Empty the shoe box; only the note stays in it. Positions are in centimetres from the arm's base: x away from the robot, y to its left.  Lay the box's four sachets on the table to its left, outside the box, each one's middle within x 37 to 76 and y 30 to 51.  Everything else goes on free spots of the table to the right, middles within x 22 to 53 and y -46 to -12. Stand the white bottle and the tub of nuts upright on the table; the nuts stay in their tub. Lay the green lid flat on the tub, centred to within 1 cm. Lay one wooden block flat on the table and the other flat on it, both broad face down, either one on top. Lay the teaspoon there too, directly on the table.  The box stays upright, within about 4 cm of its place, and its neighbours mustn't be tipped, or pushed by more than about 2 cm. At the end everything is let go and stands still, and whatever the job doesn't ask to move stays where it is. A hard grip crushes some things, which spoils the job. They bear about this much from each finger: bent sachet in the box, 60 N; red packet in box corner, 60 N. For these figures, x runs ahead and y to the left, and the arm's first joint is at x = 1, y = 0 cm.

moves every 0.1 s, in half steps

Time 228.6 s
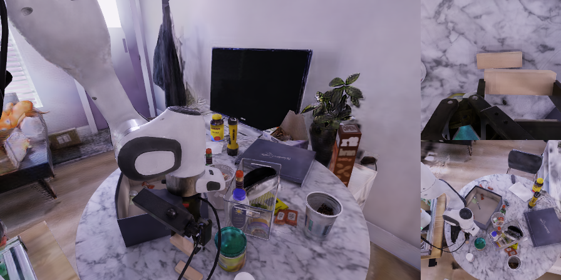C527 R478621337492599488420500560075e422461317

R511562473498490500490
R509556487500492500490
R509554493500492500490
R509544495500494500490
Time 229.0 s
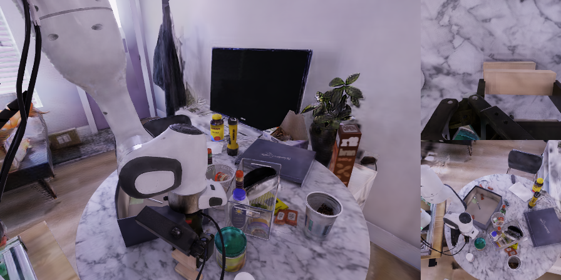C527 R479629334492599488418501557075e428466322

R508540497
R506534501
R506528503
R506526501
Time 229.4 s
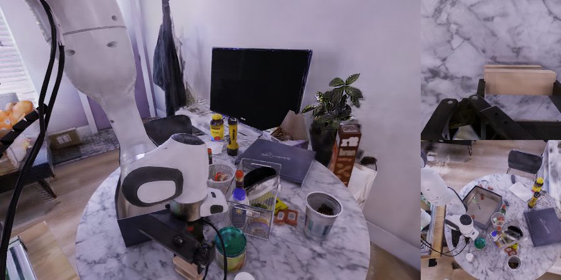C527 R479634334492599488417501556075e432469325

R506524501
R504522500
R504518500
R504514500
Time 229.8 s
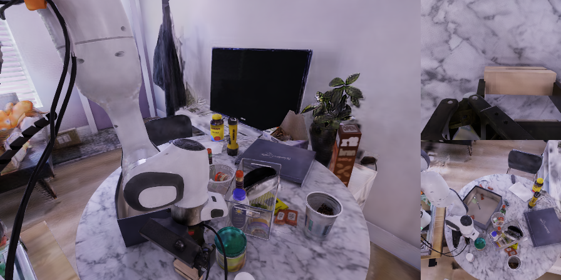C527 R479637333492599488417501556075e435471326

R504510500
R504508500
R504506500
R504504500
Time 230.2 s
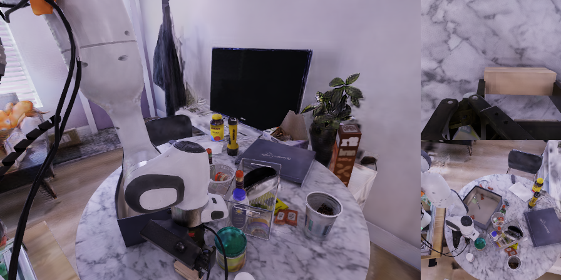C527 R479638333492599487417501556075e436472326

hold
hold
hold
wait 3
R500500500500498500514
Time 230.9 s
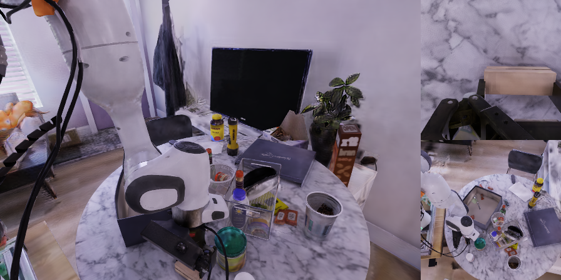C527 R480638333493599488417501556075e436473327

R500498500500498500513
R500498500500498500513
R498496500500500500508
R500474504
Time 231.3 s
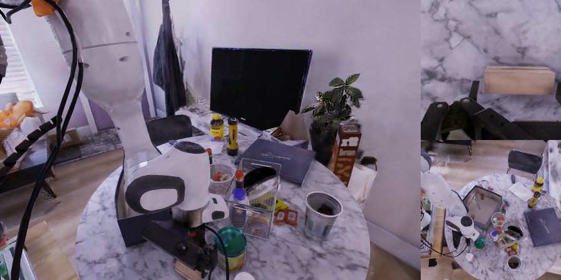C527 R480638334493599488417501555088e435472326

R501452506
R498406518496488502467
R490364525491476505467
R474348538487464507470
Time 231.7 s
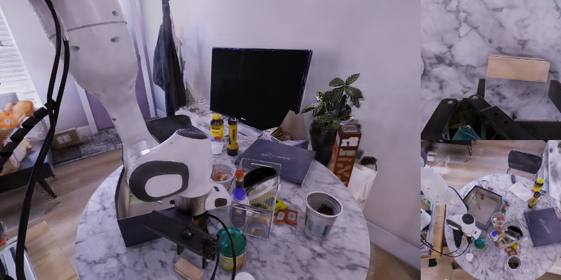C527 R482629336493599485412501547070e430468324

R460348547485458507480
R443370549483456507490
R437392546481454506500
R434414544480456504500
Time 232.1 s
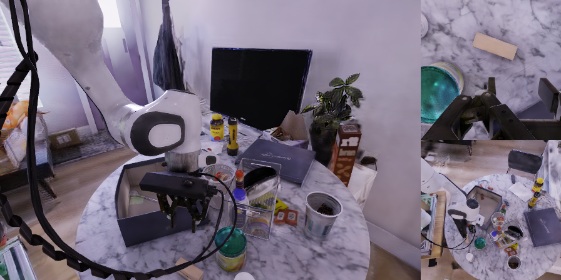C527 R476612346494597478403500523055e417459316

R434428544478456502500
R433444548478456500500
R433452552478456498500
R433468552478458496500
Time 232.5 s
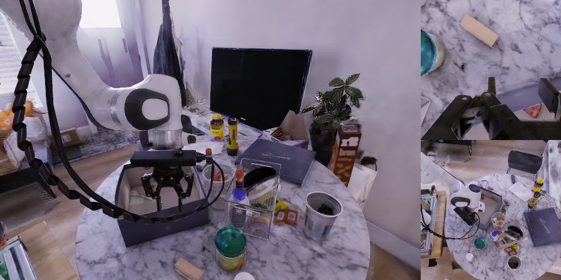C527 R465606356499595469400498498055e411457315

R435478552478462494500
R437496550481466492500
R441512549483470490500
R450534544485482493500
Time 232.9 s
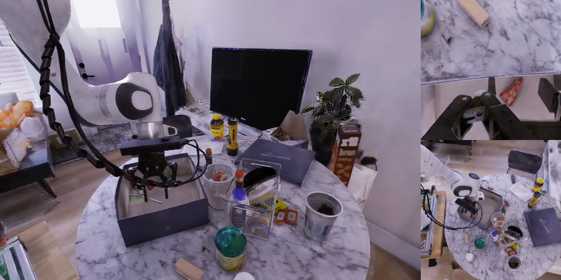C527 R454606366506593465402499479055e408458318

R458554538487492493500
R473566530491498493500
R486570523493502493500
R494566518495504491500
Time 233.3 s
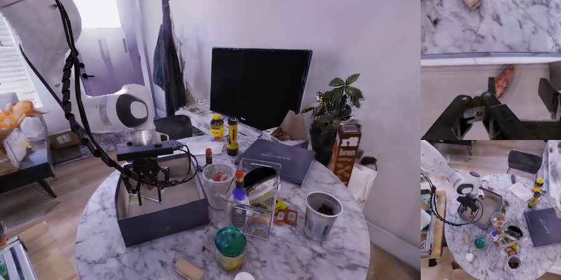C527 R448614370507592462403497475055e409461327

R501544510497504492500
R505536507497504492500
R506530505497502492500
R508526505497502492500
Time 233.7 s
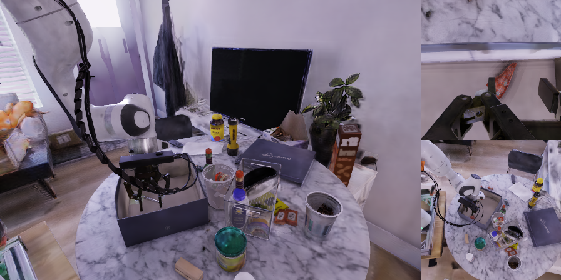C527 R447621371507592461403497475055e412465333

R506524503499502492500
R506522503499502492500
R506520503499502492500
R506520501497502492500
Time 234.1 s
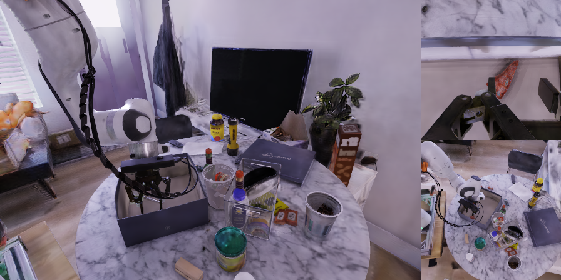C527 R447624371507592461403497475055e413467335

R506518501497504492500
R506514501497504492500
R506508501499502492500
R506504501499502492500
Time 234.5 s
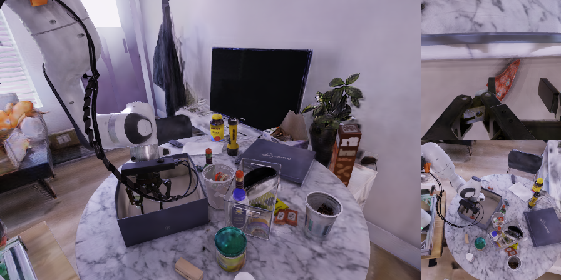C527 R447626371507592461403497476055e413468337

R506500501499502490500
R506498501499502490500
R506498501499502492500
R504498498499502494500
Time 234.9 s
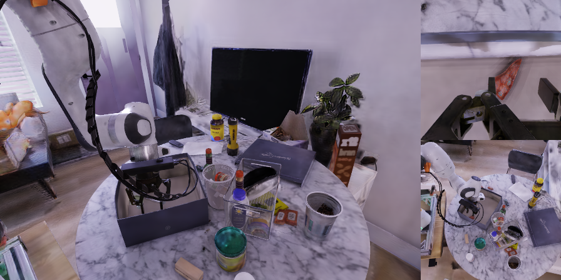C527 R447627372509592461403499476055e413468337

R504498498
R506498497
R504498496
R504498496
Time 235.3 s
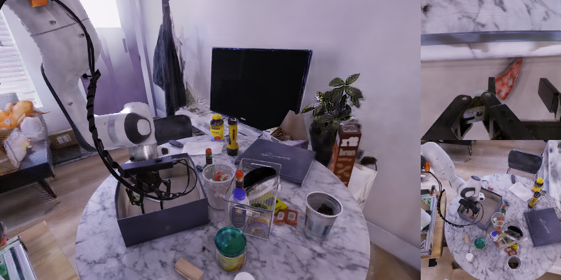C527 R448626372510591461403501476055e413468338

hold
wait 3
R499522490
R501540484
R502548482
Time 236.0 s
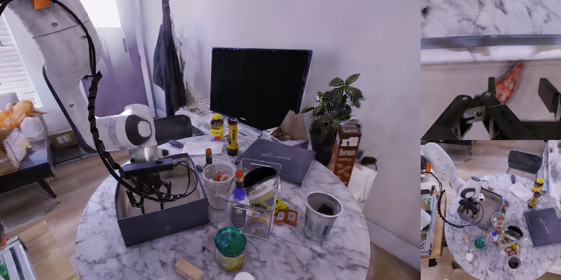C527 R448628370510591460403500476055e413469339

R501552484
R501548486
R503542490
R503534492
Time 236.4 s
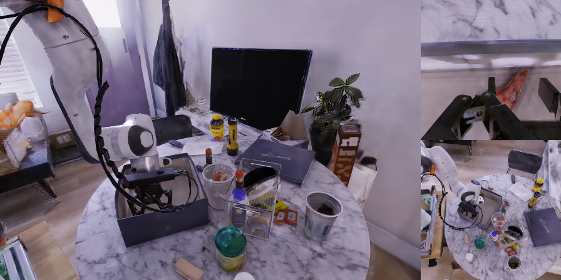C527 R448635367510591459403500476055e415473343

R503530494
R502522498
R500520500
R500518500
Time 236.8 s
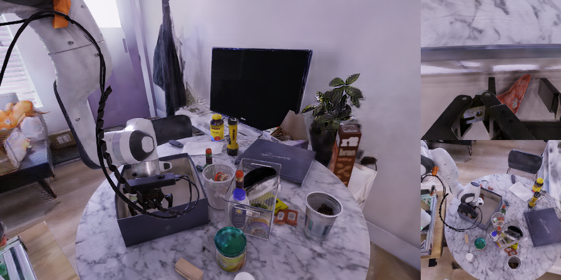C527 R448638366510591459403500476055e416474345

R500518498
R500516500
R500514500
R500510502
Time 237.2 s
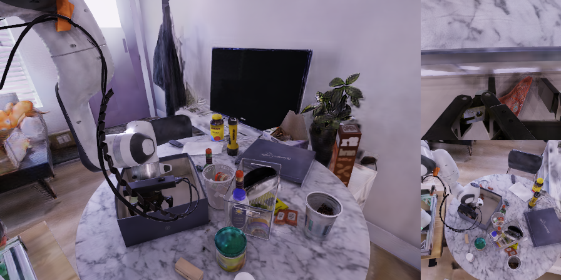C527 R449639365510591459403500476055e417475345

R500508504
R500506504
R500506504
R500506502
